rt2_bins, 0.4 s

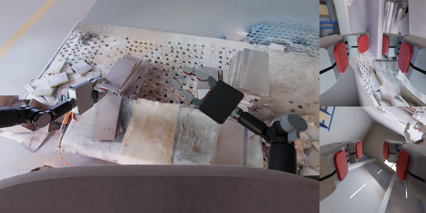R 517 -84 274, 66 75 0, -66 58 -47, 53. L 634 328 63, 80 -27 -54, -50 19 -84, 14. Base. Camera 79 -3 805, 47 1 -88, 0 -100 -1

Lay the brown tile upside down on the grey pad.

0 128 128 128 128 128 128 128 140 124 174 124 120 129 226 128 128 128
